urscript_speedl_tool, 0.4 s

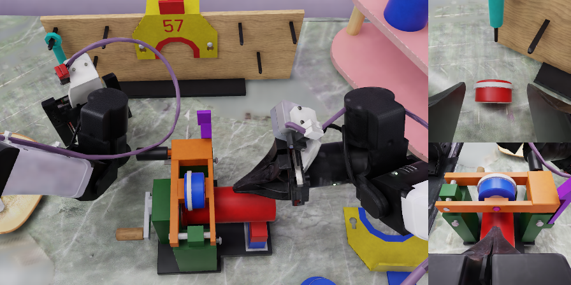R 35 540 248, -99 16 -4, -4 1 100, 0. L -253 641 464, -49 23 84, 86 0 51, 79. Camera 706, -1 86 51, 100 1 0

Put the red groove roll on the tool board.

speedl(in_tool([0.000, 0.000, 0.000, 0.00, 0.00, 0.00]), a=5) # right
rq_move(255) # right
speedl(in_tool([-0.028, -0.003, 0.006, 0.01, -0.01, 0.02]), a=5) # left
rq_move(22) # left
